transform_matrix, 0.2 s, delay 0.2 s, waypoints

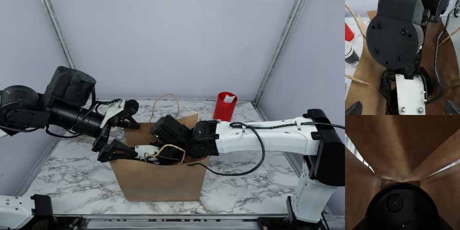R 130 80 160, 9 65 -76, 99 5 15, 71. L 121 103 313, 9 -82 -57, -100 -8 -3, 93. Camera -176 7 647, 77 -1 -64, 0 -100 2
right matrix: -0.132 0.988 0.086 0.130 0.759 0.045 0.649 0.080 0.637 0.150 -0.756 0.160; gripper: 0.071
left matrix: 0.024 -0.996 0.085 0.121 -0.571 -0.083 -0.817 0.103 0.821 -0.029 -0.570 0.313; gripper: 0.093

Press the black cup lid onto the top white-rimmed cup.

right matrix: -0.133 0.987 0.087 0.131 0.766 0.046 0.641 0.085 0.629 0.152 -0.763 0.145; gripper: 0.066
left matrix: 0.050 -0.995 0.081 0.121 -0.598 -0.095 -0.796 0.105 0.800 -0.009 -0.600 0.303; gripper: 0.094
